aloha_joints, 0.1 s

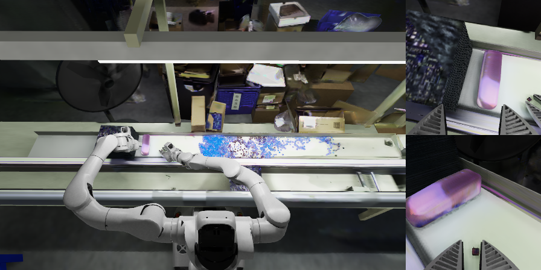R joints 4 15 -125 -47 109 -2 -13, 620 330 24, 54 61 -58, 74 -67 0, 21. L joints -67 88 141 -103 -127 50 42, 552 471 186, 46 10 -88, 20 -98 -1, 71. Camera -174 41 1381, 56 0 -83, 0 -100 0
[-1.169, 1.532, 2.453, -1.792, -2.222, 0.865, 0.742, 0.59, 0.074, 0.261, -2.182, -0.824, 1.900, -0.027, -0.227, 0.18]

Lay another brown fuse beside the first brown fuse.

[-1.169, 1.532, 2.453, -1.792, -2.222, 0.865, 0.742, 0.60, 0.194, 0.159, -2.148, -1.044, 1.945, -0.057, -0.320, 0.20]
